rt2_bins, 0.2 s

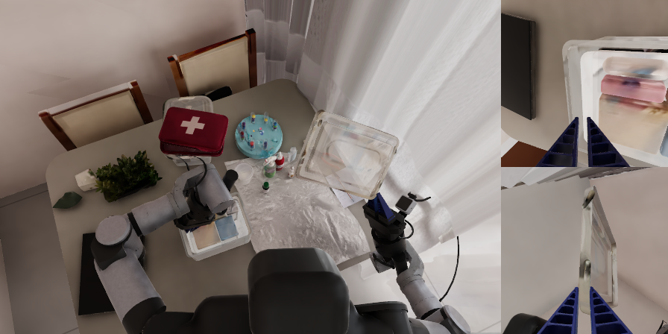R 333 -291 401, 44 29 85, 70 48 -53, 14. L 333 229 136, -11 36 -93, 27 -89 -37, 11. Camera 18 52 1320, 40 -2 -91, -5 -100 0

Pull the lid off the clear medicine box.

0 124 128 147 146 112 120 255 128 128 128 128 128 128 228
